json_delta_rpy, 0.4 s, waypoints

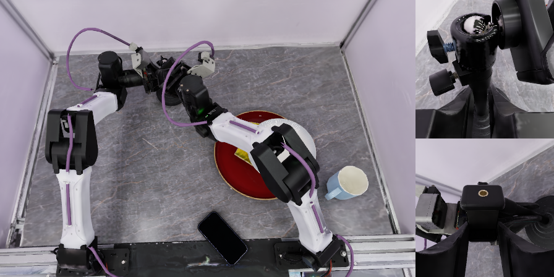R 520 97 165, 90 41 -13, 14 -56 -82, 35. L 561 91 87, 20 -98 -5, -98 -20 1, 15. Camera 11 -26 848, 39 0 -92, -3 -100 -1

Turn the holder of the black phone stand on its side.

{"right": {"position": {"x": 2.6, "y": -9.4, "z": -5.1}, "rotation": {"roll": -25.7, "pitch": -9.3, "yaw": 4.9}, "grip": 0.00}, "left": {"position": {"x": -0.9, "y": -0.8, "z": -1.9}, "rotation": {"roll": 0.2, "pitch": 1.1, "yaw": 0.0}, "grip": 0.00}}
